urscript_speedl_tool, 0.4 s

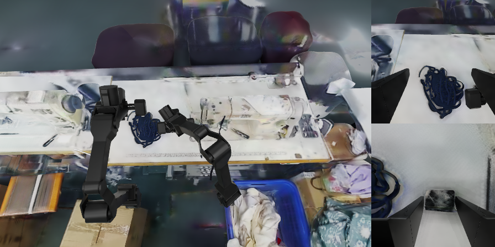R -68 952 488, -6 89 46, 99 -1 14, 40. L -260 692 461, -3 67 74, 100 0 4, 86. Camera 973, -2 88 47, 100 2 0

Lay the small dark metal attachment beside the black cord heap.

speedl(in_tool([-0.008, 0.000, 0.016, 0.00, 0.00, 0.00]), a=5) # right
rq_move(255) # right
speedl(in_tool([0.000, 0.000, 0.000, 0.00, 0.00, 0.00]), a=5) # left
rq_move(0) # left
